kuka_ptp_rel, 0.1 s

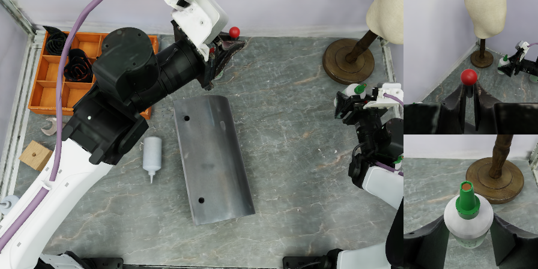R joints -19 102 35 57 -19 -4, 452 -403 117, 99 1 -15, 1 -100 1, 50. L joints -37 98 105 -8 18 2, 401 -52 443, 58 -82 -1, -82 -58 -3, 9. Camera 116 2 866, 29 0 -96, -1 -100 0

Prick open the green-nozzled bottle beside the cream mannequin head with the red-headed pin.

R: PTP_REL {A1 2.01, A2 -2.90, A3 -0.16, A4 -3.40, A5 0.13, A6 0.11}
R: GRIP(8.3)
L: GRIP(0.0)
